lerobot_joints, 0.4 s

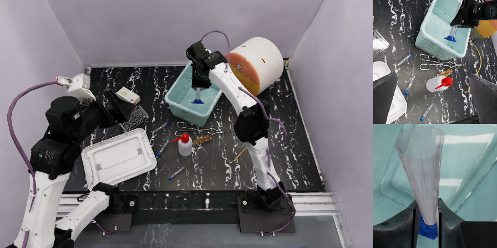R joints 31 134 138 -66 9 29, 468 -46 165, 49 9 -86, 2 -100 -10, 19. L joints -15 46 75 -49 5 -30, 218 212 374, 89 -32 -32, -14 -86 49, 90. Camera -179 -1 949, 50 1 -86, 0 -100 -1
{"right_j1.pos": 30.6, "right_j2.pos": 134.2, "right_j3.pos": 138.2, "right_j4.pos": -65.7, "right_j5.pos": 9.3, "right_j6.pos": 28.9, "right_grip.pos": 22, "left_j1.pos": -15.1, "left_j2.pos": 45.9, "left_j3.pos": 74.9, "left_j4.pos": -49.0, "left_j5.pos": 4.5, "left_j6.pos": -29.9, "left_grip.pos": 100}

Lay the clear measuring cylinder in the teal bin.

{"right_j1.pos": 30.9, "right_j2.pos": 138.6, "right_j3.pos": 130.7, "right_j4.pos": -59.6, "right_j5.pos": 5.3, "right_j6.pos": 27.7, "right_grip.pos": 15, "left_j1.pos": -15.1, "left_j2.pos": 45.9, "left_j3.pos": 74.9, "left_j4.pos": -49.0, "left_j5.pos": 4.5, "left_j6.pos": -29.9, "left_grip.pos": 100}
